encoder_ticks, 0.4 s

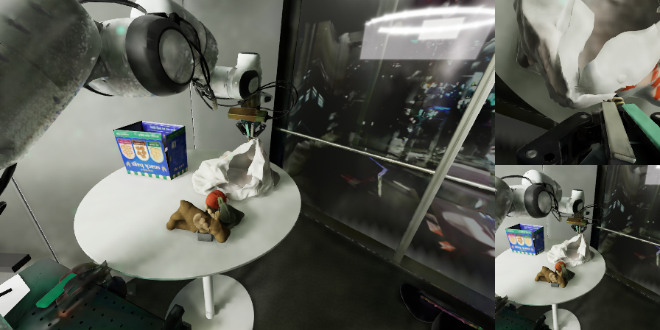R joints 3 50 -6 -59 7 123 -10, 837 -2 204, 24 4 -97, -11 99 1, 1. Camera 36 -313 500, 83 34 -44, 39 -92 4
2079,2622,1983,1382,2132,3452,1938,1

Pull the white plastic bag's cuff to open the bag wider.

2040,2551,1977,1308,2125,3410,1884,0
